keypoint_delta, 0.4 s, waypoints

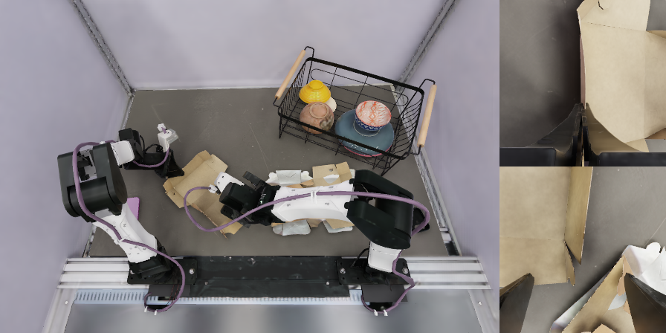R -23 799 319, -26 78 57, 56 -37 75, 91. L -269 816 437, 70 63 33, 66 -41 -63, 2. Camera 850, -3 87 48, 100 4 0

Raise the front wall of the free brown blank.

R496514500471487493489505499 L501500499496502504502499498
